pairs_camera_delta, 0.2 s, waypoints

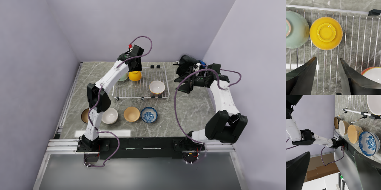R 205 -65 721, -89 -17 43, 31 48 82, 86. L -56 -190 880, -2 -23 97, 100 -9 0, 44. Camera 855, 2 -51 -86

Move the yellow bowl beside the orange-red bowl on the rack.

R: position x=+0 y=+0 z=+0 grip=+1 | L: position x=-4 y=-31 z=+50 rotation rx=+3.0 ry=-0.3 rz=+7.1 grip=-1
